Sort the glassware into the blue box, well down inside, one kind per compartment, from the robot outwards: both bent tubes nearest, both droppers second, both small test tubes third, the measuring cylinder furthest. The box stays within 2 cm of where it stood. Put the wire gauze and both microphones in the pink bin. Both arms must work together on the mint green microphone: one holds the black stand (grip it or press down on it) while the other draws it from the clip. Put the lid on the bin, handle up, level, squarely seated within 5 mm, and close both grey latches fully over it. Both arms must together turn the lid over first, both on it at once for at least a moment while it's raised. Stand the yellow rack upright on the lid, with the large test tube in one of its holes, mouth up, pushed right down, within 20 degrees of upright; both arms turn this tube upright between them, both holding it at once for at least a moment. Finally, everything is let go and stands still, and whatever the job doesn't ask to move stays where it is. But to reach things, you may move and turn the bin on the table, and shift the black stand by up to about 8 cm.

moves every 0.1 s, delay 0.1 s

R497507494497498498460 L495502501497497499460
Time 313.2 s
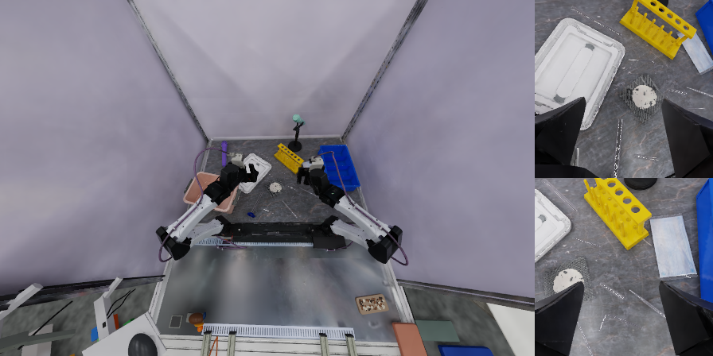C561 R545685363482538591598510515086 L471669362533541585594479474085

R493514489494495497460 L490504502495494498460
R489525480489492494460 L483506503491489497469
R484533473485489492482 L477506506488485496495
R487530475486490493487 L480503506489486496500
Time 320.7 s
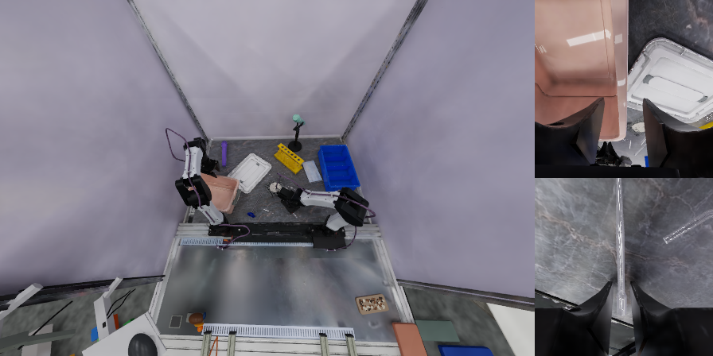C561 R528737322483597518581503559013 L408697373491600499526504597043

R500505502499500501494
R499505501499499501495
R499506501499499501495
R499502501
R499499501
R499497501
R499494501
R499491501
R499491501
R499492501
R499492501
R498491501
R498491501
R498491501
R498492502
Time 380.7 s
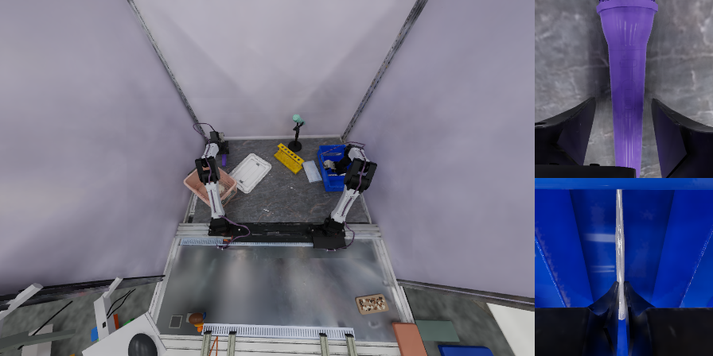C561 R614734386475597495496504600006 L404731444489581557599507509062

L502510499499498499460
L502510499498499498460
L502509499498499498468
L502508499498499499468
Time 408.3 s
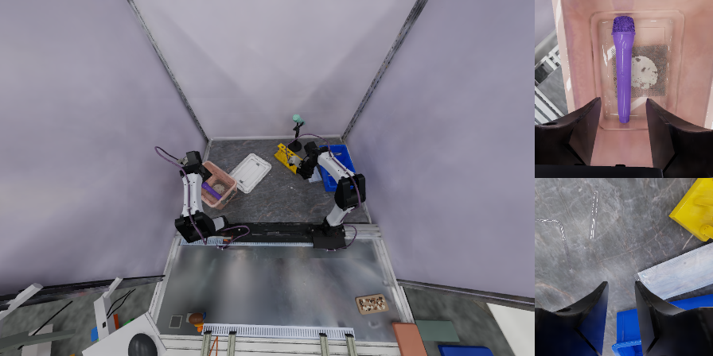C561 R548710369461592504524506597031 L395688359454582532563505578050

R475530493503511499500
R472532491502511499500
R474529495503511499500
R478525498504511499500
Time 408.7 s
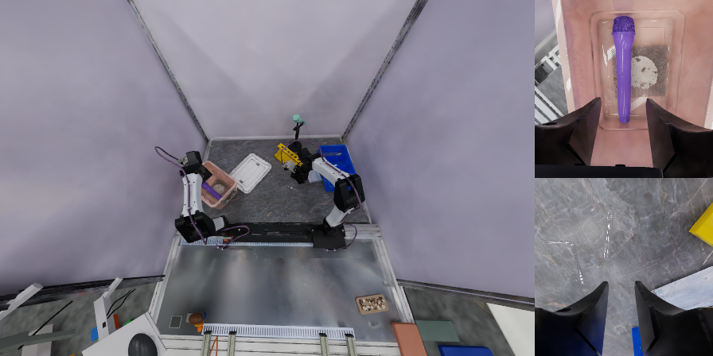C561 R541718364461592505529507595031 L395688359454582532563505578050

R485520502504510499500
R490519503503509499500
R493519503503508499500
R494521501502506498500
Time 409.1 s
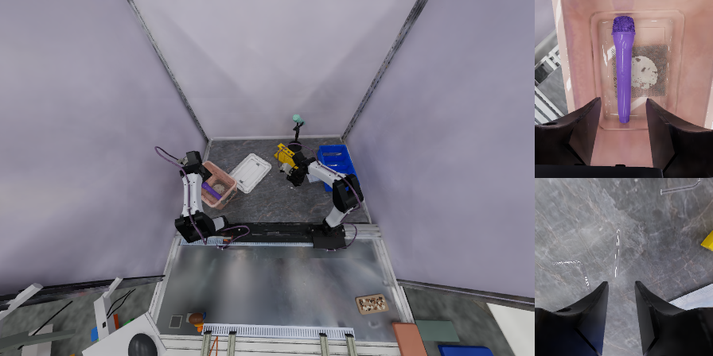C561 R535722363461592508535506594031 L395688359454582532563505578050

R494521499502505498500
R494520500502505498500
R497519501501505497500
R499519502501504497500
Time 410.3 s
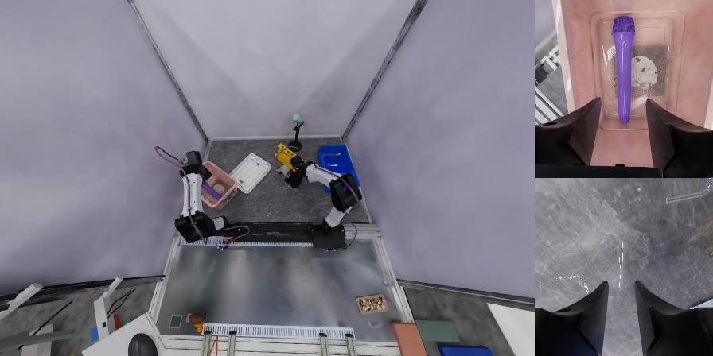C561 R533727363461591510538506592031 L395688359453582532563505578050

R502512500500502497500
R501507501
R500502502
hold
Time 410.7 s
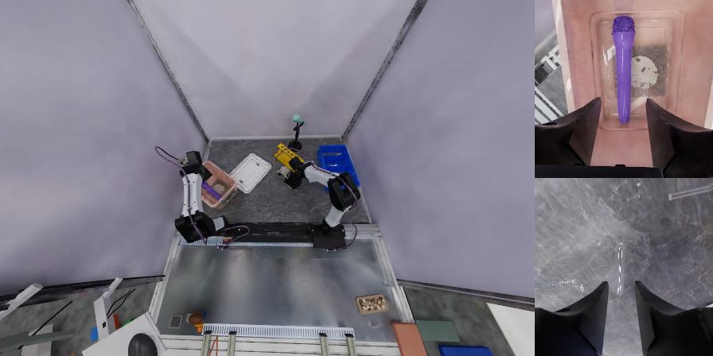C561 R533730362464593511540505592031 L395688359453582532563505578050

hold
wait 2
R500507498
R500516496
R500520496
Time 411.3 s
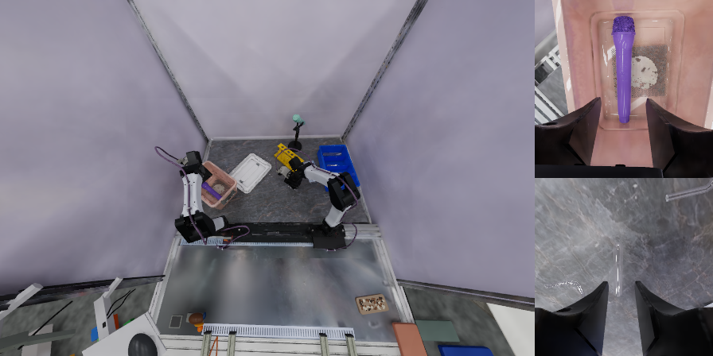C561 R533731363464593512540504592031 L395688359453582532563505578050

R499522498
R498517502
R497513504
R498509503
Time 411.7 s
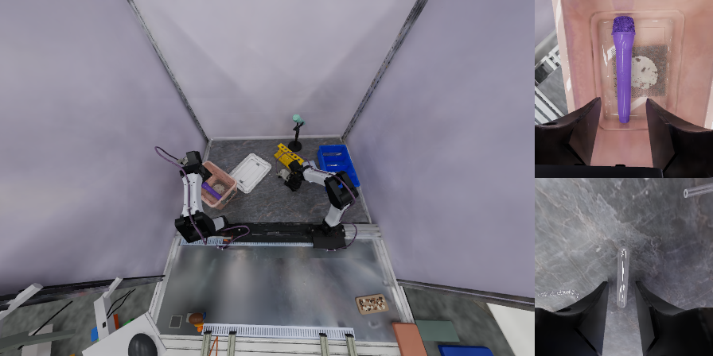C561 R534737361465593510540505592031 L395688359453582532563505578050

R498509503
R498509503502500501469
R498509503502500501469
R498509500500499501479
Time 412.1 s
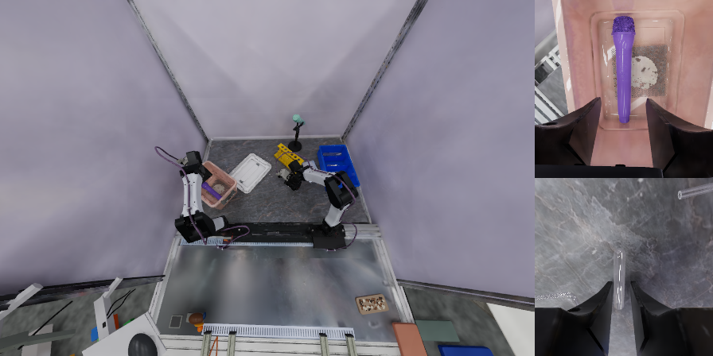C561 R534737363465593513541503591016 L395688359453582532563505578050

R499509496498499501490
R499509496498499501490
R499509496498499501490
R499501496
R499493496
R499493496
R499493496
R499493496
R499493496
R499493496
R499493496
R498493497
R497493499
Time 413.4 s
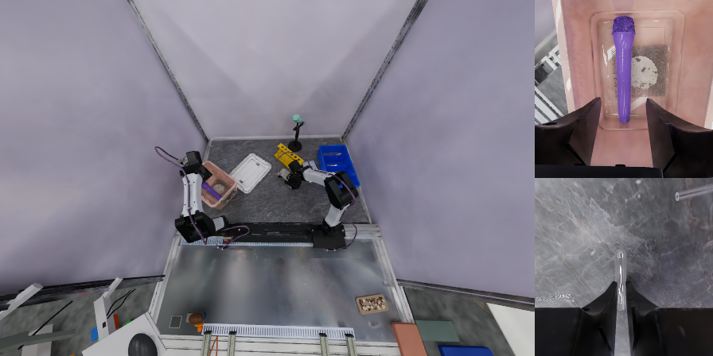C561 R534737362465593512541503591010 L395688359453582532563505578050

R497493501
R496494504502499502490
R496494506503500502490
R496496506503500502490
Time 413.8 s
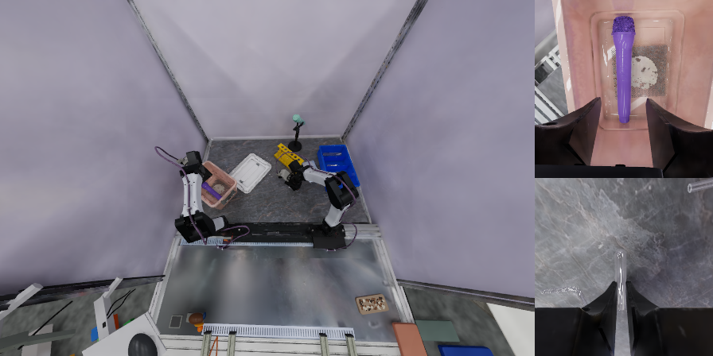C561 R534736360465593509540506591010 L395688359453582532563505578050

R497498505
R498500504
R498500504
R499500504
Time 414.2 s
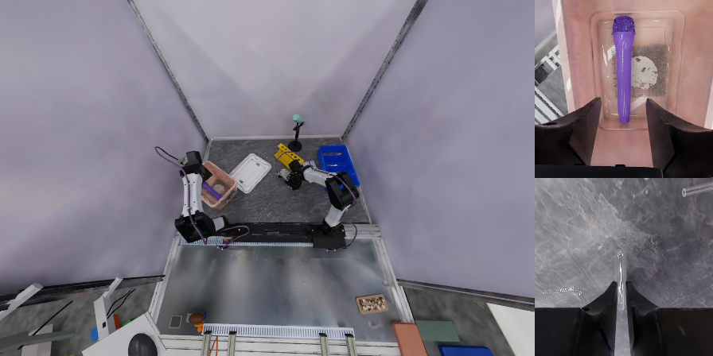C561 R534735361464593510540505591010 L395688359453582532563505578050

R499500503
hold
hold
hold
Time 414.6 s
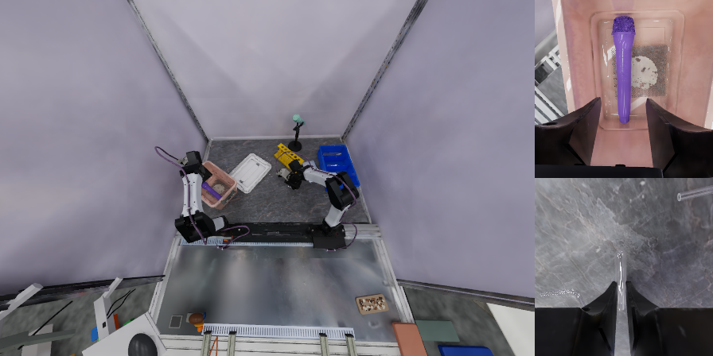C561 R533735362463592512540504592010 L395688359453582532563505578050

R501489500
R501477499
R513461505500499499490
R525450509500498499490
R542451515499497498490
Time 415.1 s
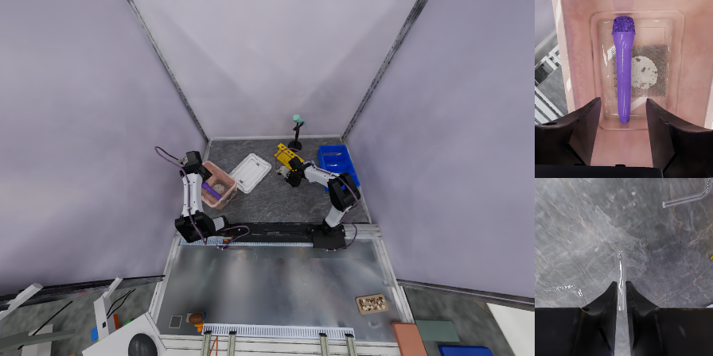C561 R532727365462591514540502592010 L395688359453582532563505578050

R555458517498496496490
R561467515496494495490
R560471513496491495490
R553482511495490496490
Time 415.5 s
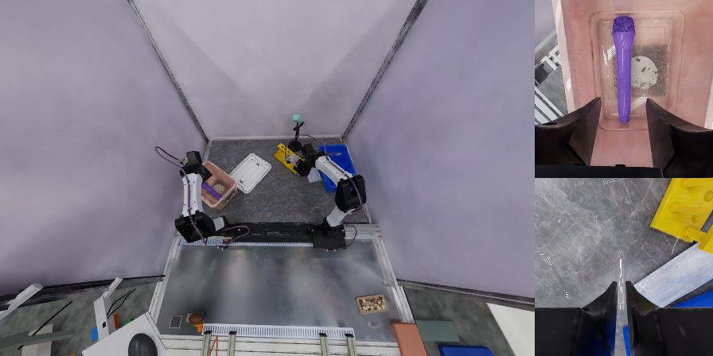C561 R547711376462590521541497591010 L395688359453582532563505578050

R547494510494490496490
R542507507492490497490
R528513500491492497490
R528512503493492498490
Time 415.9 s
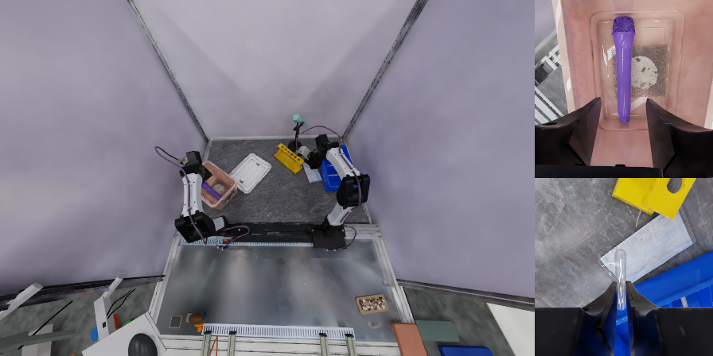C561 R562704383463590521537494593010 L395688359453582532563505578050

R530510507494493499490
R537510513495493500490
R530512508495495500490
R530513507494495500490
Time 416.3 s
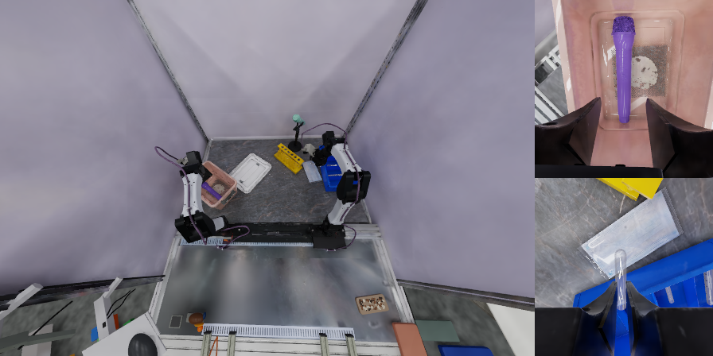C561 R571704389463591521534492594010 L395688359453582532563505578050

R529512507495494500490
R533510514496493500490
R528513508495495500490
R530514507495495500490
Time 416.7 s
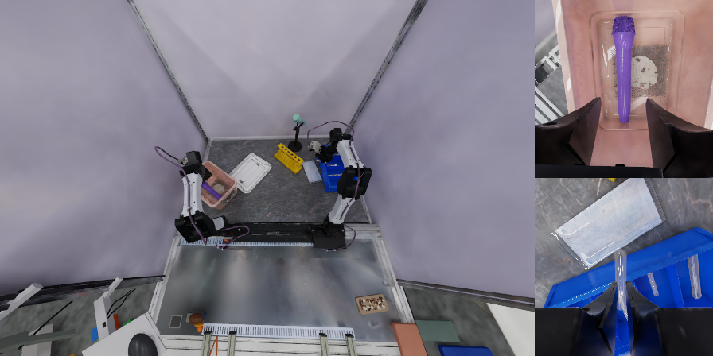C561 R581703395463591522531490594010 L395688359453582532563505578050

R529513507496494500490
R533511513497494500490
R526513507496495501490
R529514507496495501490
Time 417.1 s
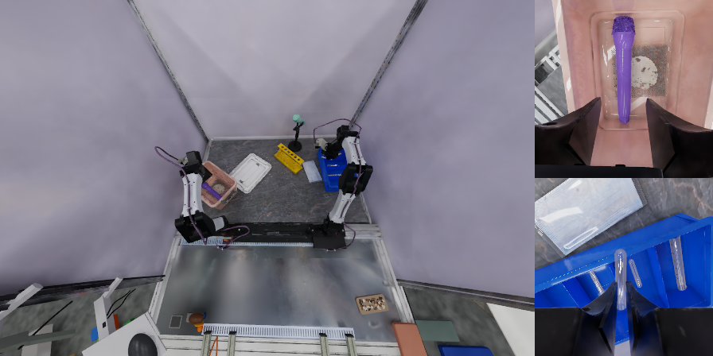C561 R591703401465590524528486595010 L395688359453582532563505578050

R528515507497495501490
R532513512499494501490
R533522513498494501490
R536529512497495501490
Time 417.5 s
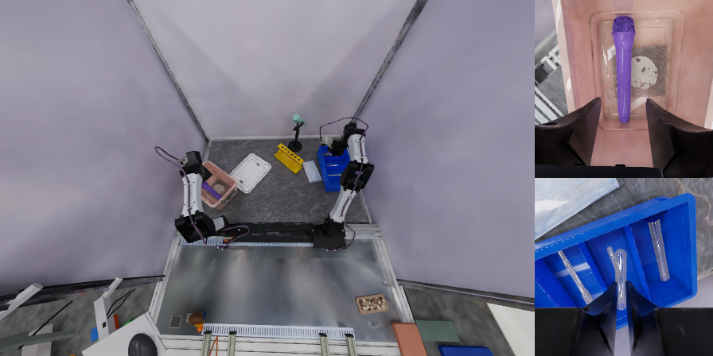C561 R601703408465590527526481595010 L395688359453582532563505578050

R524530505495495502490
R511540498493496503490
R502547494491496504490
R498553493491497504490
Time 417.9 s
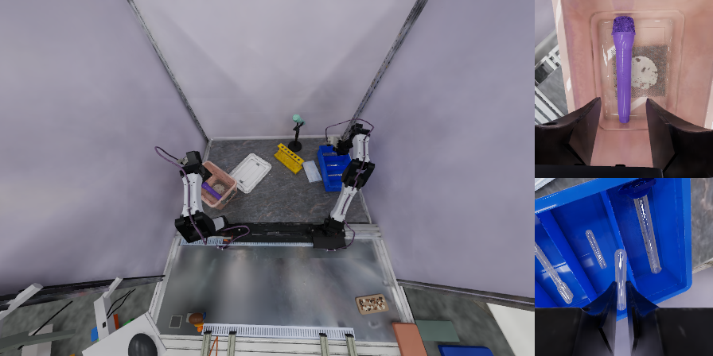C561 R610708412466590528524480595010 L395688359453582532563505578050

R497559492490498504490
R497560491490498504490
R498545492492498504490
R498538493493498503490
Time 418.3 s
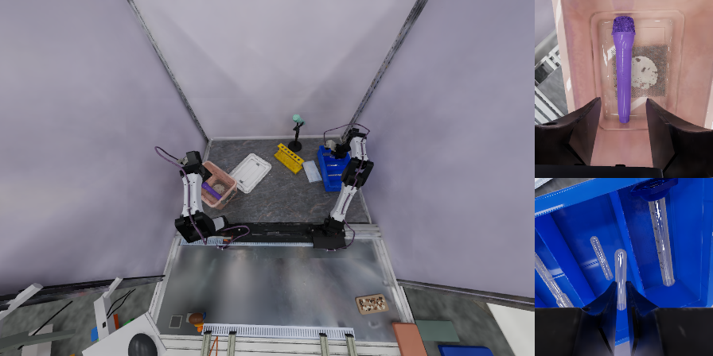C561 R610718412464590523523485596010 L395688359453582532563505578050

R498535492493499503490
R497537490492499503490
R497539488491499504490
R497538487491499504490
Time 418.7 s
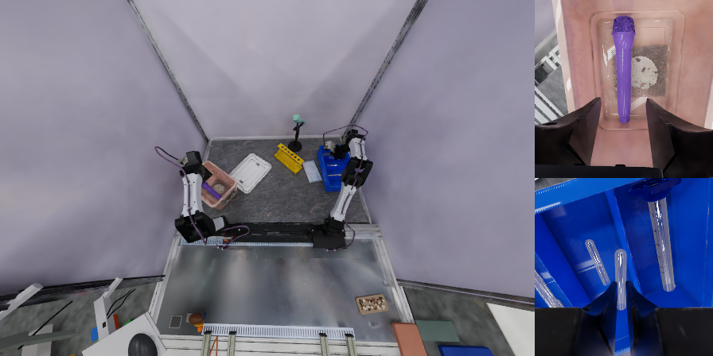C561 R611722413464590524523484596010 L395688359453582532563505578050

R496534487492499503490
R496533487492499503490
R496532487492499503490
R497532487492499503490
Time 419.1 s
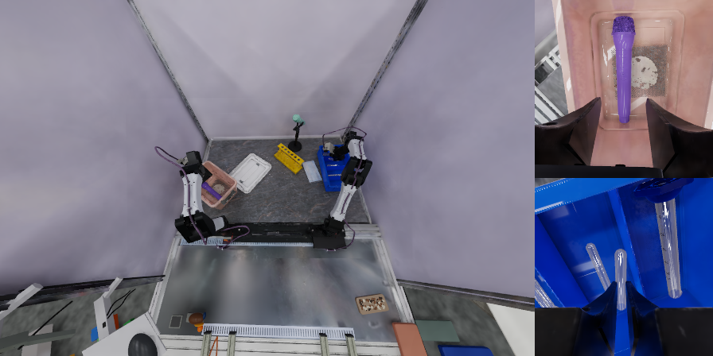C561 R611725413464591523523485596010 L395688359453582532563505578050

R496532486491499503490
R496531485491499504490
R496529485491499504490
R496526486492499503490
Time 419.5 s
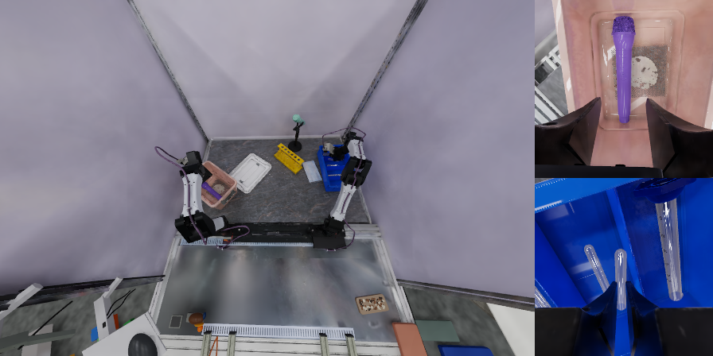C561 R611727413464591522523485596010 L395688359453582532563505578050

R496525486492499503490
R496525486492499503490
R496523487493499503490
R497516489494499503490
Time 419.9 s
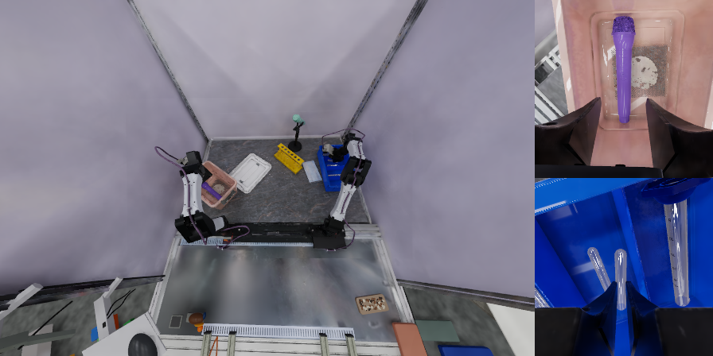C561 R610730412463591519523489597010 L395688359453582532563505578050

R499506494497500502490
R500500497
R499500497
R498500497
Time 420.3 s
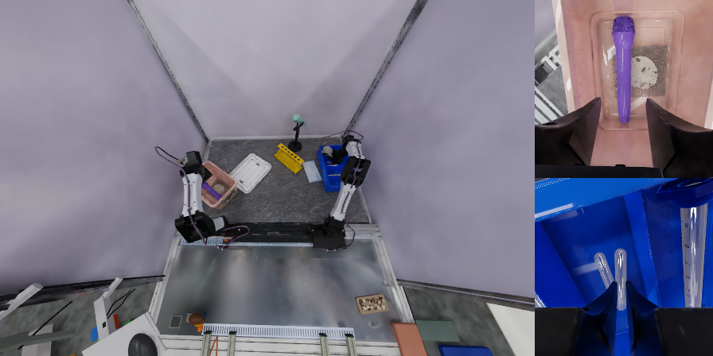C561 R610733411462591517522491597010 L395688359453582532563505578050

R498500498
R499500498
R499500498
R499500498
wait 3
